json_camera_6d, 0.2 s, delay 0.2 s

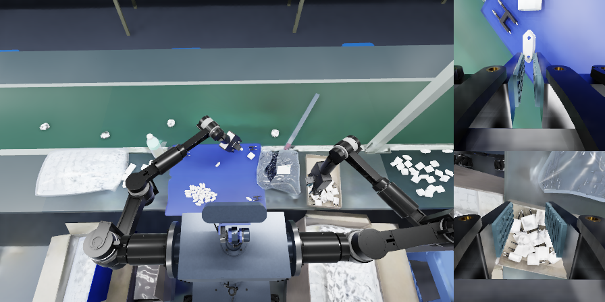R 403 181 1247, 1 48 88, -11 -87 48, 33. L 58 -25 1431, 28 13 95, -57 82 6, 9. Camera 1325, -1 -48 -88
{"right": {"position": [0.403, 0.181, 1.247], "rotation": [-0.994, 0.101, -0.043, -0.110, -0.873, 0.475], "gripper": 0.033}, "left": {"position": [0.058, -0.025, 1.431], "rotation": [0.772, 0.557, -0.305, -0.569, 0.820, 0.058], "gripper": 0.009}}

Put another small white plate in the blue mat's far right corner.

{"right": {"position": [0.403, 0.181, 1.247], "rotation": [-0.994, 0.101, -0.043, -0.110, -0.873, 0.475], "gripper": 0.034}, "left": {"position": [0.085, -0.018, 1.473], "rotation": [0.792, 0.524, -0.314, -0.520, 0.848, 0.104], "gripper": 0.007}}
